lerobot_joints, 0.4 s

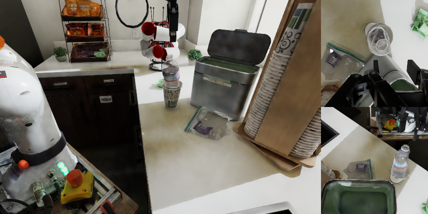R joints -14 -25 -12 -125 4 111 27, 438 -185 320, 22 7 -97, 78 58 22, 49. Camera -71 -507 406, 68 49 -54, 59 -80 2
{"j1.pos": -13.6, "j2.pos": -24.8, "j3.pos": -11.6, "j4.pos": -125.1, "j5.pos": 4.2, "j6.pos": 111.1, "j7.pos": 27.4, "grip.pos": 56}

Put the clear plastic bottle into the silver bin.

{"j1.pos": -14.4, "j2.pos": -26.4, "j3.pos": -8.5, "j4.pos": -136.3, "j5.pos": 1.5, "j6.pos": 122.4, "j7.pos": 31.9, "grip.pos": 73}
